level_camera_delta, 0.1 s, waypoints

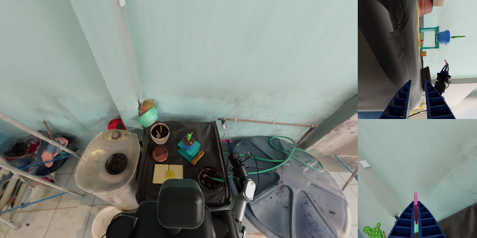R 357 839 534, -28 -43 86, 56 65 51, 5. L -143 1060 156, 46 1 89, 3 -100 -1, 21. Camera 1063, 1 75 66, 100 -1 0

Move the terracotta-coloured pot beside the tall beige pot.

R503508510492502507496 L500500500500500500499
